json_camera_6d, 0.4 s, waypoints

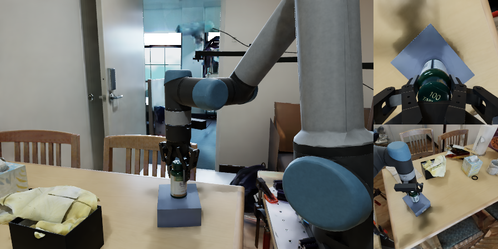R -24 146 764, 0 98 22, 79 14 -60, 47. Camera 443, 1 -97 -22
{"arm": {"position": [-0.024, 0.146, 0.764], "rotation": [0.613, -0.173, 0.771, 0.790, 0.136, -0.598], "gripper": 0.047}}

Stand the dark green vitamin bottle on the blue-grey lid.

{"arm": {"position": [-0.024, 0.132, 0.761], "rotation": [0.613, -0.173, 0.771, 0.790, 0.136, -0.598], "gripper": 0.085}}
